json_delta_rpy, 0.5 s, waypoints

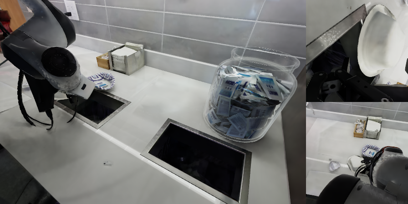R 480 36 35, 28 71 -65, 24 60 76, 88. Camera 233 -568 395, 66 45 -60, 57 -82 2

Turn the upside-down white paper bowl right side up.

{"arm": {"position": {"x": -0.6, "y": 2.1, "z": 1.1}, "rotation": {"roll": 0.2, "pitch": 0.2, "yaw": 0.7}, "grip": 1.00}}
